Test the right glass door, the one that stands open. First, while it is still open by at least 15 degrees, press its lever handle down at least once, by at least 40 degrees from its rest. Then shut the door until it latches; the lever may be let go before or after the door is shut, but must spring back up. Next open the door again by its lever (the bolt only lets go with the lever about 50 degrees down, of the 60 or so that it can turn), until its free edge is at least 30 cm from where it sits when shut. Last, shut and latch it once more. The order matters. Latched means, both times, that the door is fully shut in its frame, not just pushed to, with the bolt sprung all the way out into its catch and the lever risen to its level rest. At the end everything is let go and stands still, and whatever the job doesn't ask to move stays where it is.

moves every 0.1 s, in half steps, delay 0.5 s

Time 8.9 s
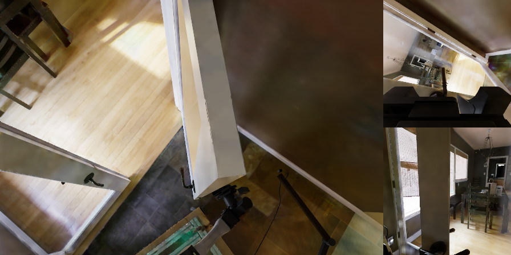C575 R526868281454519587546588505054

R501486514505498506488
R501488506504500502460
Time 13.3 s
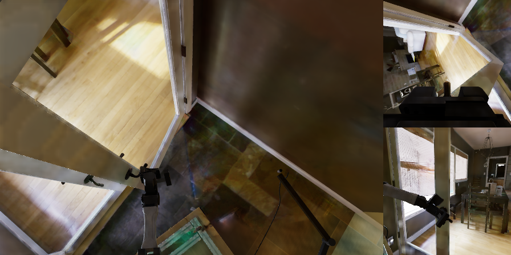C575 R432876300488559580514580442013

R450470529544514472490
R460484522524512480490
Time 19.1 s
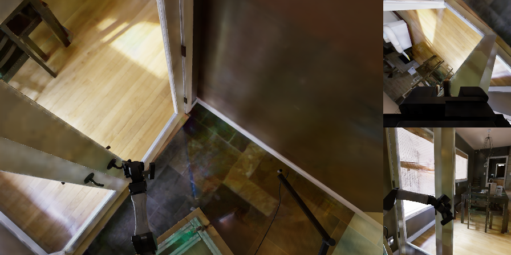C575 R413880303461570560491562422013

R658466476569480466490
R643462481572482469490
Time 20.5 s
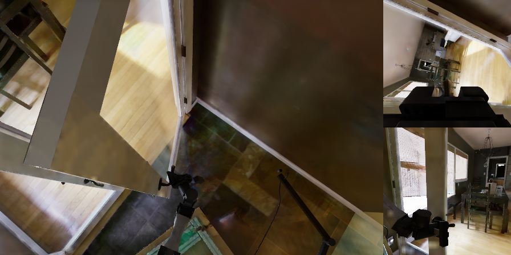C575 R472867291457516589535594500013

R506494503
R500496504
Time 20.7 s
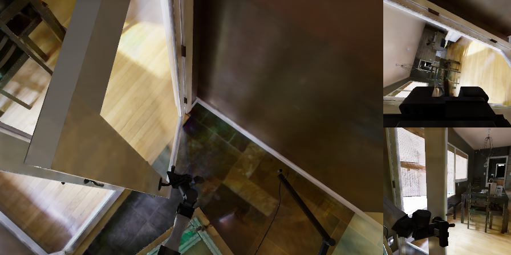C575 R472867291457516589535594500013

R492496505502504500490
R475496508502506500490
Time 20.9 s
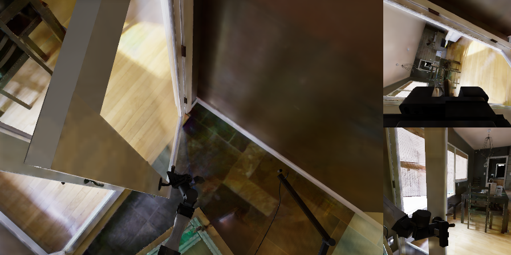C575 R472867291457516589535594500013

R455494510502510500490
R427494515502514498490
R401494521500518498490
R374494529498520498490
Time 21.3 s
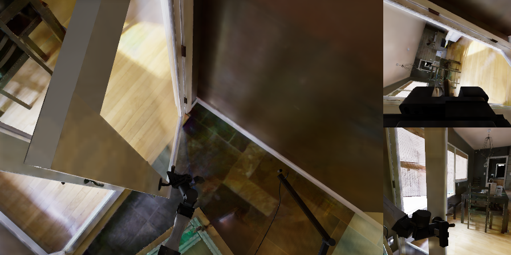C575 R472867291457516589534594500013

R355494535498522498490
R347494544500526498490
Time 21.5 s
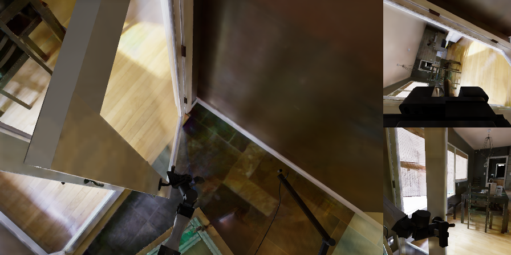C575 R471867291458514590534594501013

R354494547500530496490
R372494550502534496490
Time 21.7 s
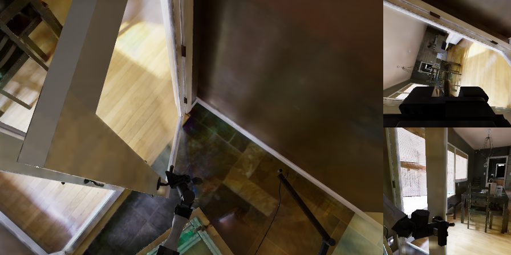C575 R467867292462514592534594500013

R394494548502530496490
R412492544500526496490
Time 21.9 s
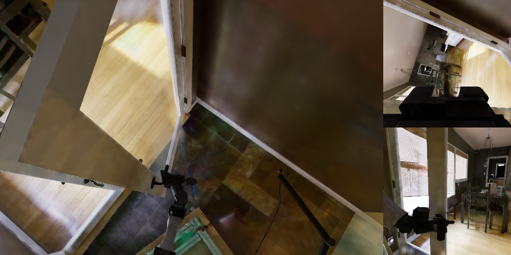C575 R458867294466515593534594498013

R422494543498524496490
R429492540498520496490
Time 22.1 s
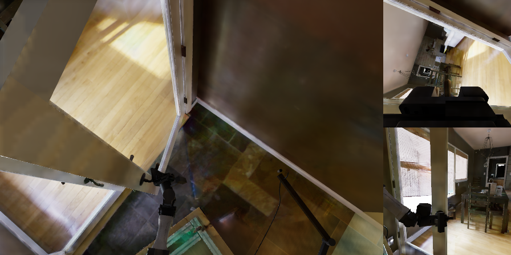C575 R443867298472515595534594496013

R433492540498518496490
R445492535498514496490
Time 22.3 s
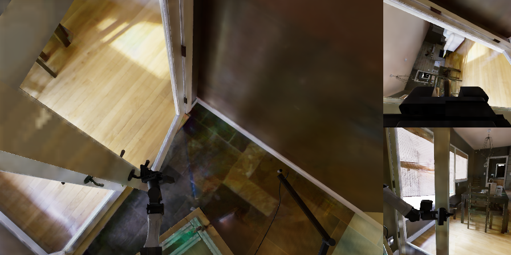C575 R432867302480513597534594494013

R455492532498512496490
R462492527496512496490
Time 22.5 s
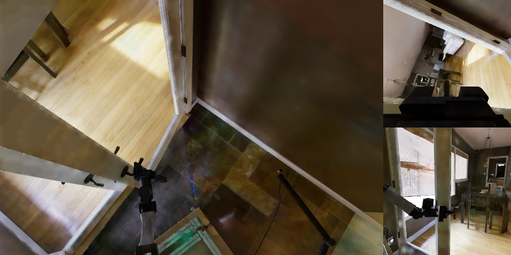C575 R426867305486513598534594493013

R466492525496510496490
R468492525495510494490
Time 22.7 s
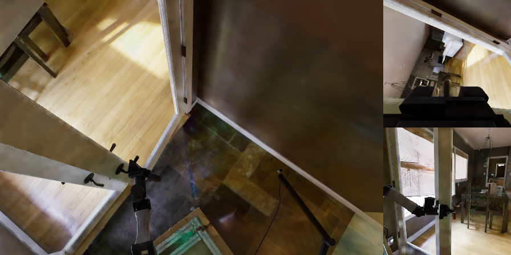C575 R420867308490512599534594491013

R470492525495510494490
R470492525497510494490
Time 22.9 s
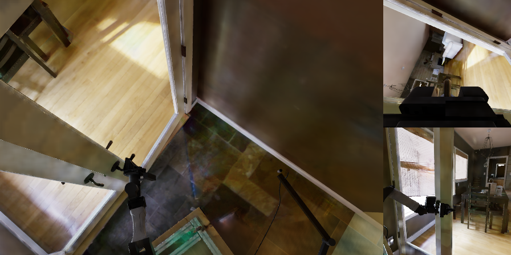C575 R415867310493512599534594491013

R470490525497510494490
R466490527497508494490
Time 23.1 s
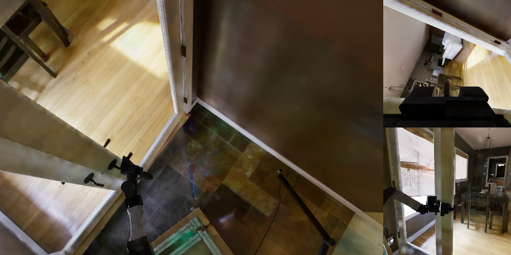C575 R412867312495512599534594490013

R464490529498506496490
R462490529498504496490
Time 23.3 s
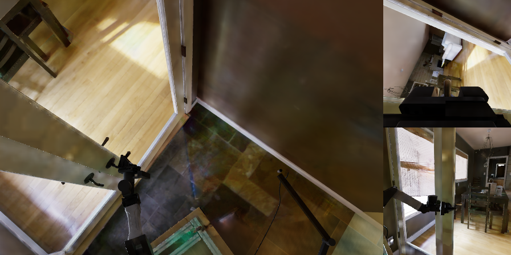C575 R409867314497512599533594490013

R466490527498502498490
R476490522498502496490
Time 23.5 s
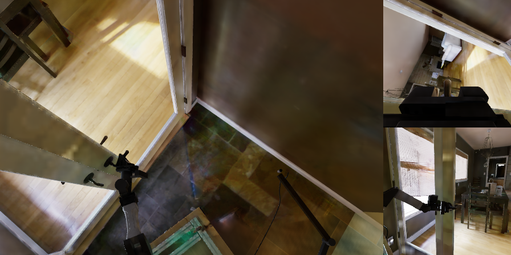C575 R408867315501512599534593488013

R482490518
R483490516
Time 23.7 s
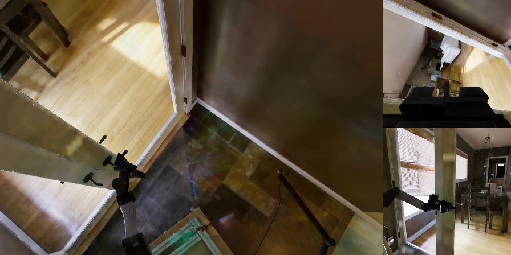C575 R406867317505512599534593487013

R483488514
R483488514502492500490
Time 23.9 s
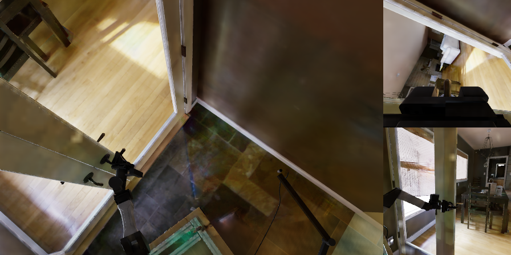C575 R403867318506512599534593486013

R483488514502492502490
R481488514502492500490
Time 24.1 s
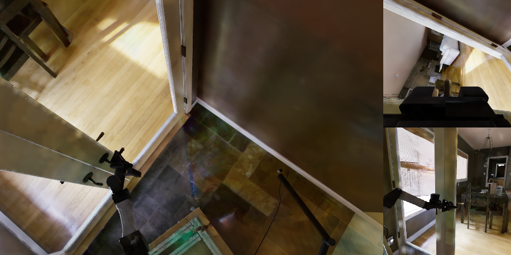C575 R403868319509513599535593484013

R481488514502490500490
R481488514502490502490
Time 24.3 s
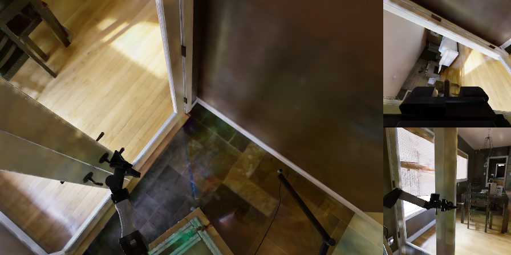C575 R403868319510514599535592484013

R481488514502490502490
R481488514502490502490
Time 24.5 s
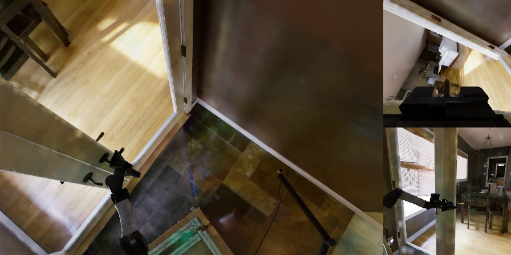C575 R403868319510514599535592484013

R489490509500488502508
R494492505498486504500
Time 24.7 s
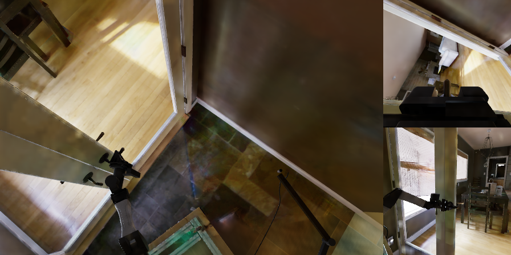C575 R403868319511514598535592483013

R496494502496486504500
R492494499497484506500
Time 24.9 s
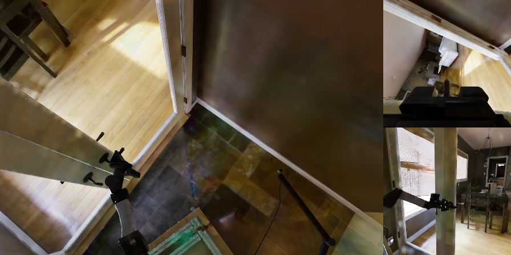C575 R403868319511514598535592483013

R490494499497484506514
R490494499497484506500
R492494499496486504495
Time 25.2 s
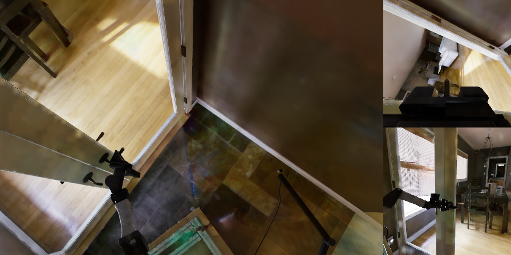C575 R403868319511514598535592483013

R500496498496490500484
R502492500496492500500
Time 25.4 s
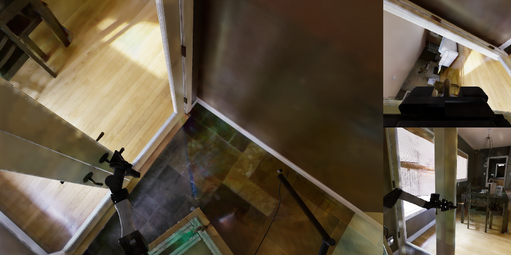C575 R403868319511514598535592483014

R498486500498492500500
R500486500498494500500
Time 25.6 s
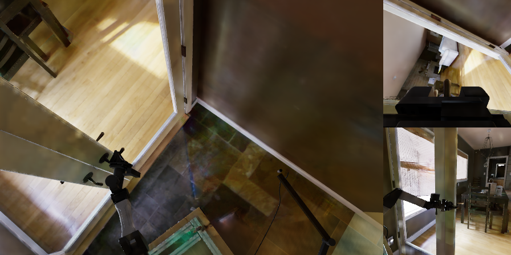C575 R402867319508514599533593485030

R500486500
R502486498500498500516
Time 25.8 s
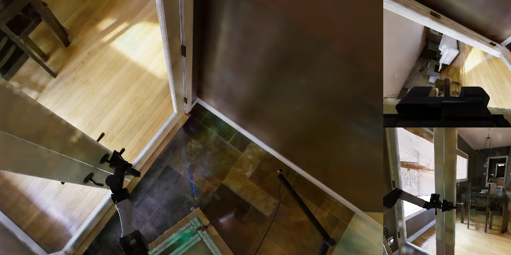C575 R402869319507515599533593483014

R502486498500500500516
R504486500500502498509
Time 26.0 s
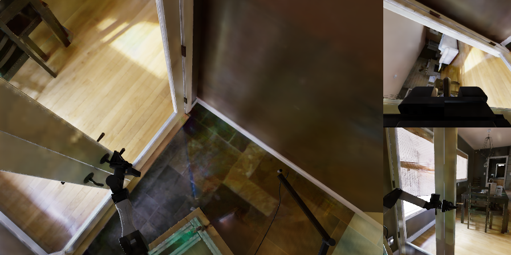C575 R402869319506515599533593484014

R506488499
R506486499
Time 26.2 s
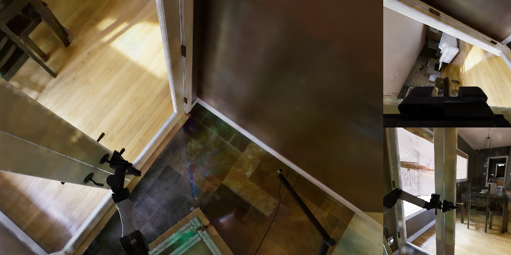C575 R401869319504515599533593484015

R508488499
R506490499
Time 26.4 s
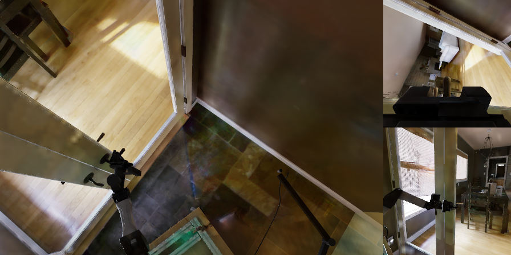C575 R401869319503516599533593484033

R505490493502502500531
R505492488500502500531
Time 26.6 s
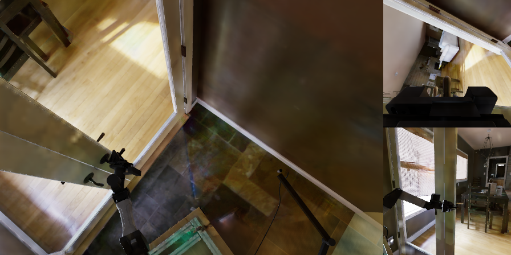C575 R401869319502516599533593484031

R505494463500502500519
R502500438
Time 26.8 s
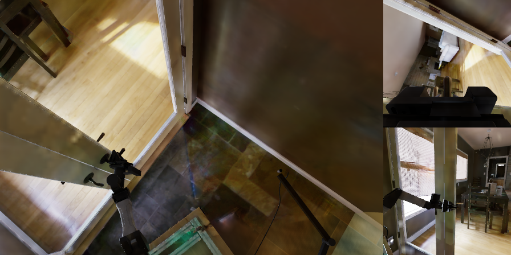C575 R401868319502516599533593484031

R502510407
R498508394
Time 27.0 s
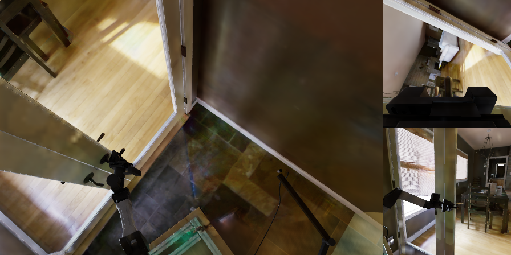C575 R401867319502516599533593484043

R488504389
R484496393
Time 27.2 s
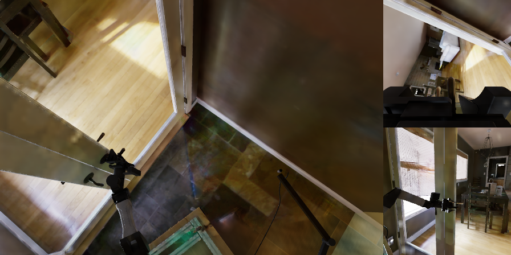C575 R401864318502514599532593486063

R488496417506504503500
R496502436506504503500
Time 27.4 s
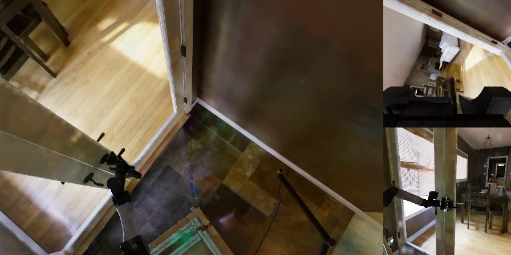C575 R404863311503517599533593483062

R500510460504506502500
R501522472
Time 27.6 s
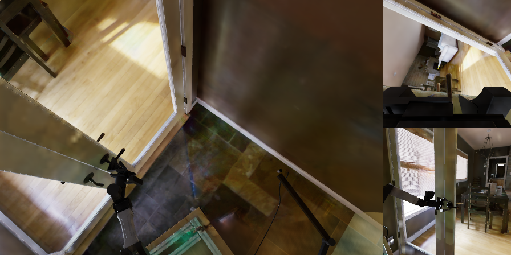C575 R404863302503518598535592482062

R496526482
R495530486
